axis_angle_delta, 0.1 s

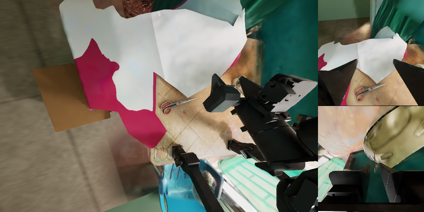R 137 -404 149, 2 -38 -93, 97 -22 11, 21. L 354 195 299, 79 -2 -61, -1 -100 2, 86. Camera 298 445 515, -7 -25 -97, 2 -97 25

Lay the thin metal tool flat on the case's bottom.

right rotation: 0.63 -0.18 -0.76 0.1; gripper: 0.0
left position: 0.0 0.0 0.0
